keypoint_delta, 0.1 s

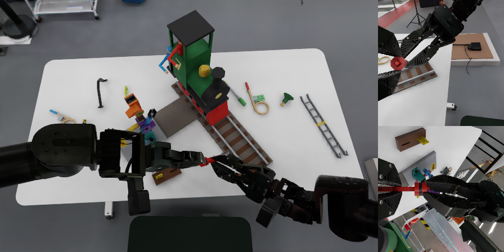R 65 687 182, -82 24 52, 24 -68 69, 8. L 21 656 170, 77 63 9, -63 78 -4, 23. Camera 856, -1 92 39, 100 1 0

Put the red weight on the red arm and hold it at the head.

R492493497501493504497504493 L500500500514482501486518499
